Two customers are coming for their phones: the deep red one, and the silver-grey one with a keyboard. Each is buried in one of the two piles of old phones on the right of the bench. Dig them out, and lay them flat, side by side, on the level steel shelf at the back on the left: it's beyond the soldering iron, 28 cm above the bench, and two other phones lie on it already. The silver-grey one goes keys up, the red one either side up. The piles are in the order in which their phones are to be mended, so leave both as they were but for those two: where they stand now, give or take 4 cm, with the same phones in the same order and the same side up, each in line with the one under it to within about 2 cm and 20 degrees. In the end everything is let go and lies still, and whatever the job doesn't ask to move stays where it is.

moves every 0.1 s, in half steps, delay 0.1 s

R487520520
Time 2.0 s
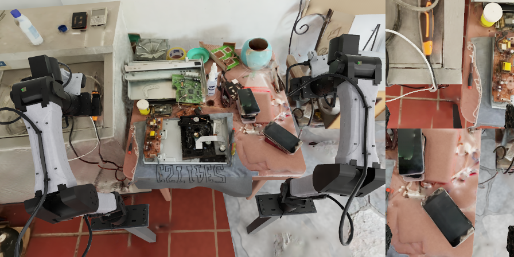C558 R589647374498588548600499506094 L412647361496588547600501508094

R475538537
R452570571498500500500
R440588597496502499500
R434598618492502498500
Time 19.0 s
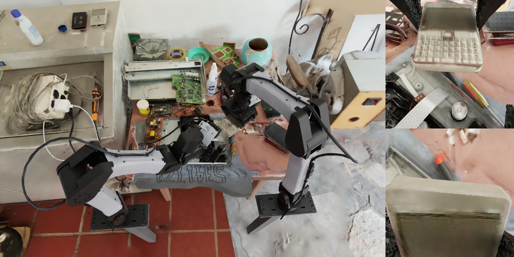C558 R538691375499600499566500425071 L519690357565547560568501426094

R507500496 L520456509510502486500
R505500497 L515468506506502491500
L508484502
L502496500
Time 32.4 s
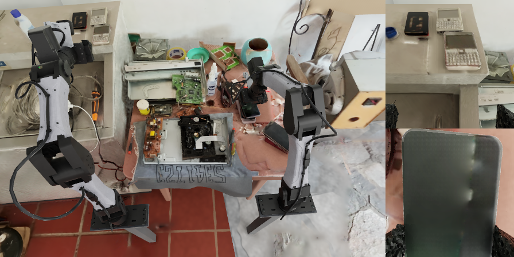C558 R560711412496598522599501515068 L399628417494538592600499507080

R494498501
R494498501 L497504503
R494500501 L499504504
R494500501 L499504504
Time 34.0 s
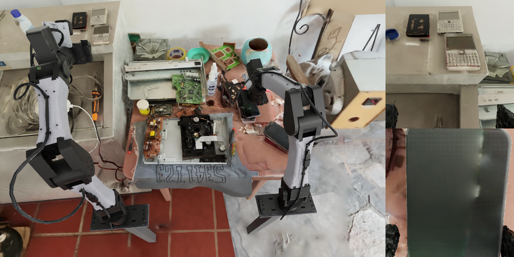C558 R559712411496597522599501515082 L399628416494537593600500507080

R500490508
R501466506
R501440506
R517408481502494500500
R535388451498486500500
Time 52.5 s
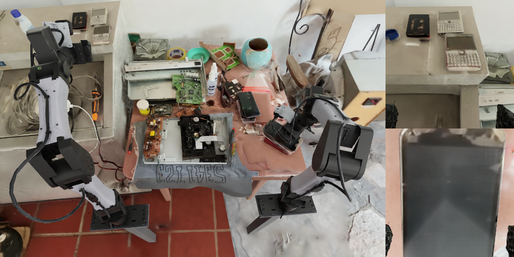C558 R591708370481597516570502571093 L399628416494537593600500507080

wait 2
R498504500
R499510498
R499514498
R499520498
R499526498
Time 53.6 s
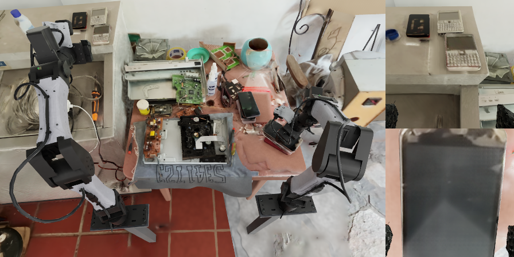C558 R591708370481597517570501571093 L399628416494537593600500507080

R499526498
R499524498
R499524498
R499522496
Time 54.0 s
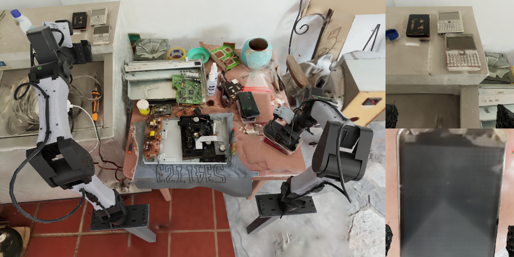C558 R591709370482597517570500571093 L399628416494537593600500507080

R499516498
R500512500
R500508500
R499504498
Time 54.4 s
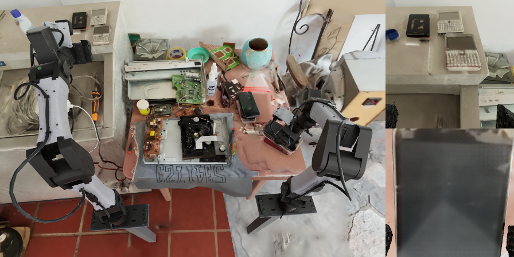C558 R591711370482597517570501571093 L399628416494537593600500507080

hold
hold
hold
hold
R498500500498500500475
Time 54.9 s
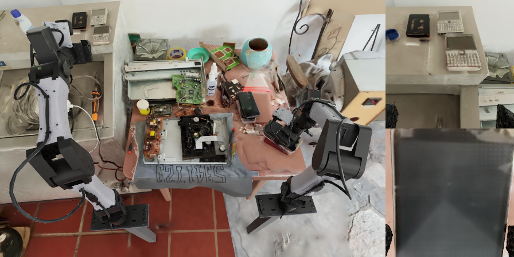C558 R591712370481597517570501571093 L399628416494537593600500507080

R500498500498500500475
R500500500500500500486
R500498500500500500488
R500498500500500500488
R500498500500500500488
R500482500
R502466500
R501448504
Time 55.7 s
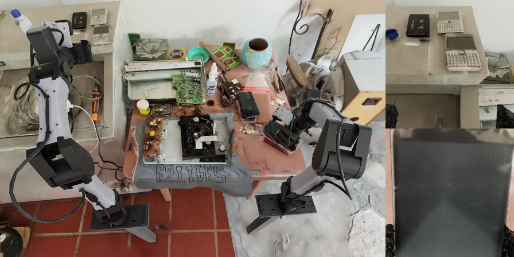C558 R590712370481597516570501572081 L399628416494537593600500507080

R500428510
R502438511
R499456504
R498474493
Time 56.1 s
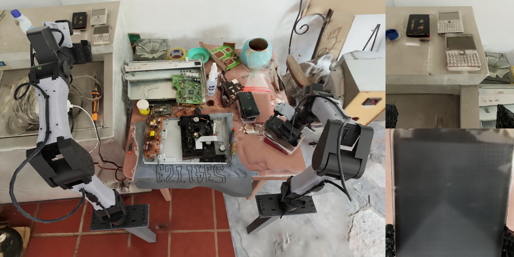C558 R591706372481597517570501572081 L399628416494537593600500507080

R499476494
R500476500
R501476502
R501476504
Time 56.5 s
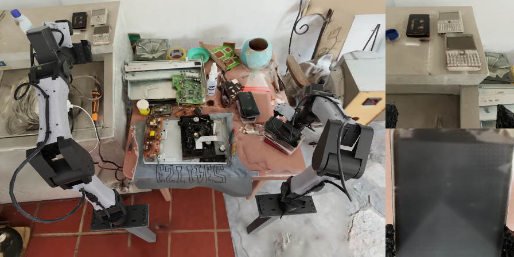C558 R590706370481597514569503572081 L399628416494537593600500507080

R501480504
R501486502
R500492500
R500498500
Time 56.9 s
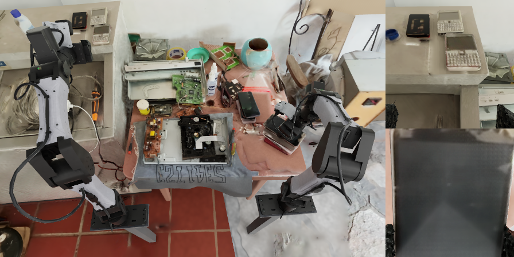C558 R590703371481597516570501572081 L399628416494537593600500507080

hold
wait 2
R499498531500506500490
R498498559500512500490
R496500592500528500490
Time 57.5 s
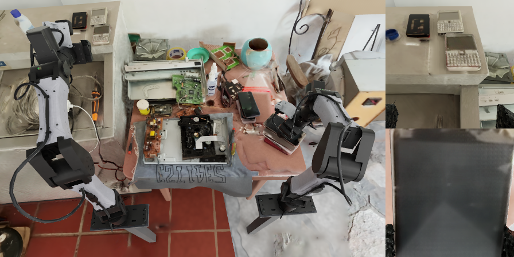C558 R590701373482597518571500571081 L399628416494537593600500507080

R495516606496544501490
R497524606494558501490
R500520609498564501490
R505516614500568500490
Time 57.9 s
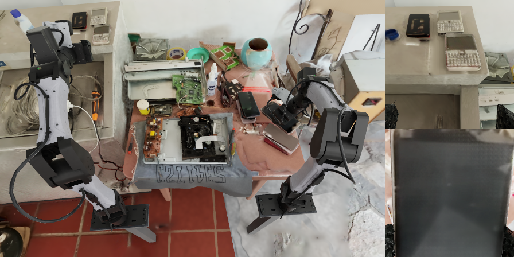C558 R588700387485597518582502557081 L399628416494537593600500507080

R507516617502570499490
R506526621502568499490
R504536620500564498490
R507560607500548498490
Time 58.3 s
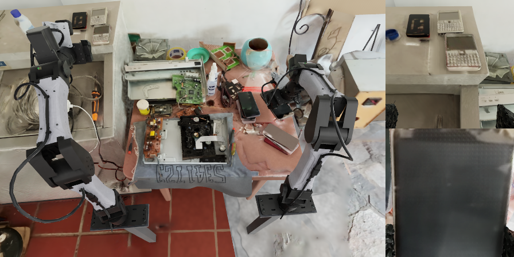C558 R587699404492597523596501529081 L399628416494537593600500507080

R507578588500532498490
R510594554499518498490
R509596539500510498490
R507586531505506497490
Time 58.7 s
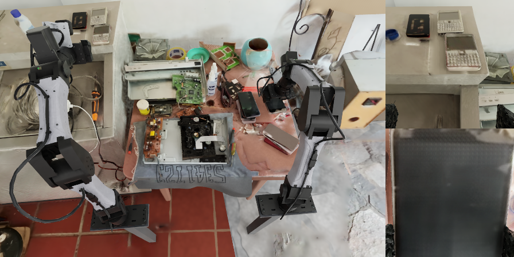C558 R587707414494597522599503514081 L399628416494537593600500507080

R506584524505502497490
R507582514
R505578512
R504566509
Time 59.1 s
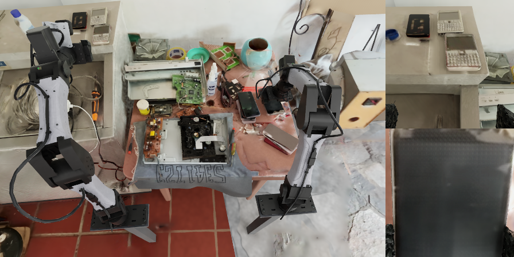C558 R587713416495597524599502513081 L399628416494537593600500507080

R504556507
R505552505
R503550503
R504550501
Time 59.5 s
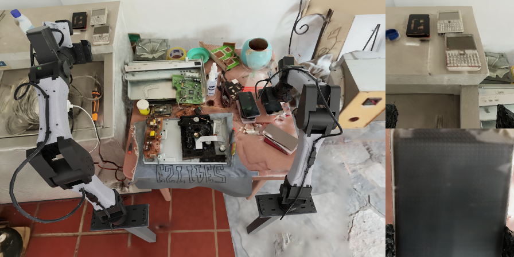C558 R587714417495597525599502513081 L399628416494537593600500507080

R504550501
R504544501
R503528503
R502508507
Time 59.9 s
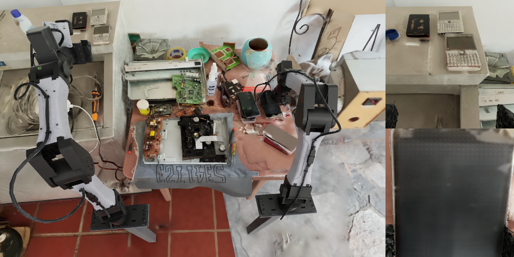C558 R587720416495597523599502513081 L399628416494537593600500507080

R501500504
hold
hold
hold
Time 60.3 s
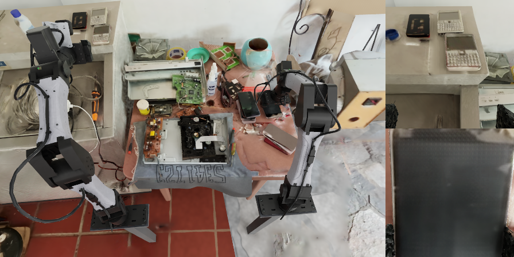C558 R587720417496597524599501513081 L399628416494537593600500507080

hold
R499502498498500500514
R499502498498500500514
R499502498498500500511
hold
